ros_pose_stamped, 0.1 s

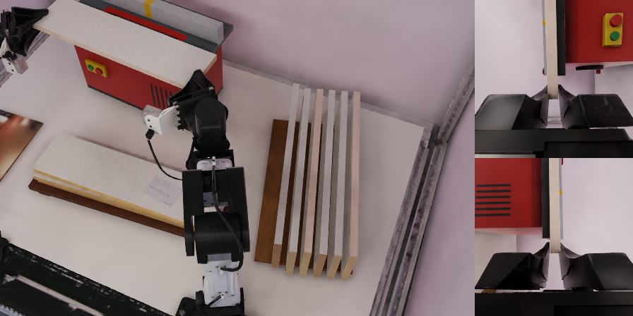R 422 -103 238, 72 69 0, 0 0 100, 15. L 497 315 238, 56 -83 -1, 0 1 -100, 16. Camera -309 -439 1073, 55 18 -82, 31 -95 0
right_pose: {position: {x: 0.4225, y: -0.1028, z: 0.2377}, orientation: {x: 0.278, y: 0.650, z: 0.650, w: 0.277}}
right_gripper: {position: 0.0153}
left_pose: {position: {x: 0.4969, y: 0.3147, z: 0.2377}, orientation: {x: -0.206, y: 0.680, z: -0.672, w: 0.207}}
left_gripper: {position: 0.0155}

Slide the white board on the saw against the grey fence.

right_pose: {position: {x: 0.4303, y: -0.1047, z: 0.2517}, orientation: {x: 0.277, y: 0.650, z: 0.651, w: 0.278}}
right_gripper: {position: 0.0000}
left_pose: {position: {x: 0.5047, y: 0.3096, z: 0.2493}, orientation: {x: -0.204, y: 0.682, z: -0.672, w: 0.204}}
left_gripper: {position: 0.0000}
